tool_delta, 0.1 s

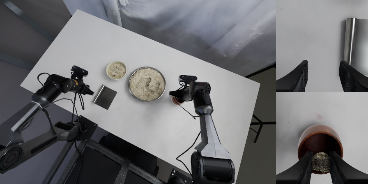R 241 686 162, 3 99 11, 99 -2 -11, 21. L -294 673 210, 2 97 24, 90 9 -43, 37. Camera 786, 0 96 26, 100 0 0

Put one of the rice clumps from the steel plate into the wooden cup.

R497499526501496500493 L500500500500500500501
